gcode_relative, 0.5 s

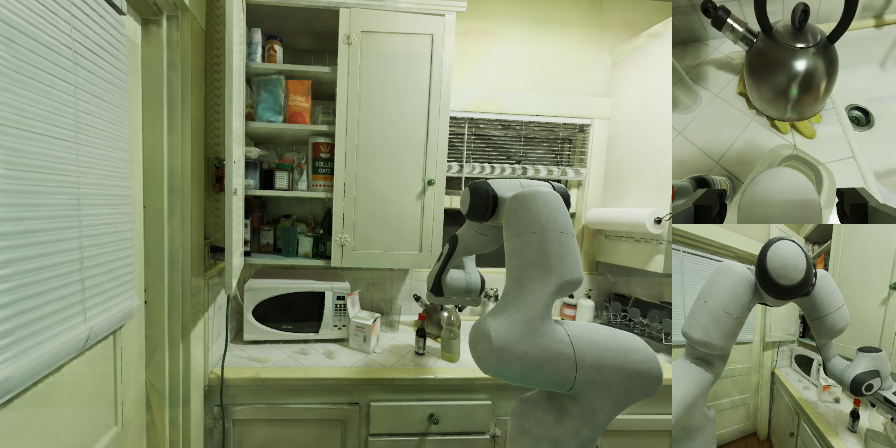R 548 -365 204, 37 -24 -90, -54 -84 0, 63. Camera -246 510 600, 91 -40 -6, -40 -92 4

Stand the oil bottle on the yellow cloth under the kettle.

G91 G1 X-24.6 Y16.1 Z60.8 A0.0 B0.0 C0.0 S62.6
